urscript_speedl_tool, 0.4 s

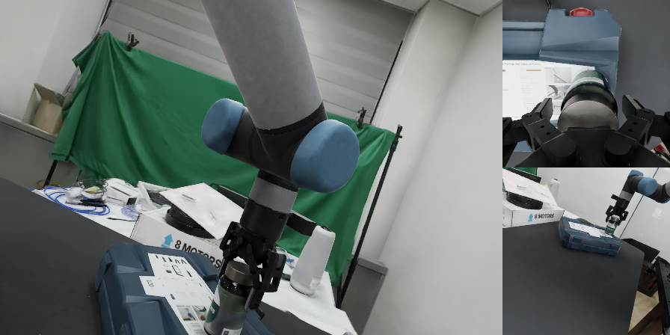R 57 218 494, 0 100 0, 59 0 -81, 85. Camera 385, 1 3 100, 93 -36 0

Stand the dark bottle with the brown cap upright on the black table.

speedl(in_tool([0.000, 0.000, 0.000, -0.01, 0.00, 0.00]), a=5)
rq_move(162)
